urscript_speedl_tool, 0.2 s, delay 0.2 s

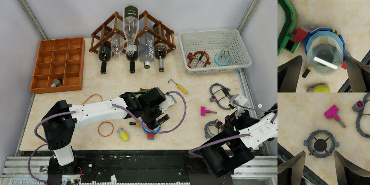R 333 816 304, -48 64 60, 77 0 63, 50. L 28 870 345, 44 87 23, 47 0 -88, 77. Camera 957, -3 87 48, 100 4 0

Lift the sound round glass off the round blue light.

speedl(in_tool([0.001, -0.002, -0.002, 0.00, 0.00, 0.00]), a=5) # right
rq_move(110) # right
speedl(in_tool([0.000, 0.000, 0.000, 0.00, 0.00, 0.00]), a=5) # left
rq_move(29) # left
